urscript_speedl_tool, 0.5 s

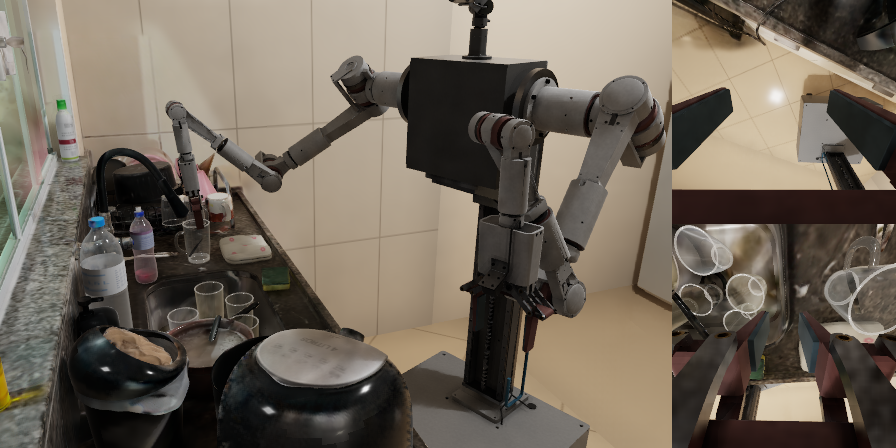R -393 563 1562, 10 99 5, -26 -2 97, 28. L 256 472 775, 3 100 -1, -68 3 74, 78. Base. Head -34 49. Camera 730, 0 34 94, 100 0 0

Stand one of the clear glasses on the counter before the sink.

speedl(in_tool([0.007, -0.196, 0.154, -0.04, 0.19, -0.04]), a=5) # right
rq_move(154) # right
speedl(in_tool([0.000, 0.000, 0.000, 0.00, 0.00, 0.00]), a=5) # left
rq_move(0) # left
set_base([0.000, 0.000, 0.000])
set_head([0.00, 0.00])
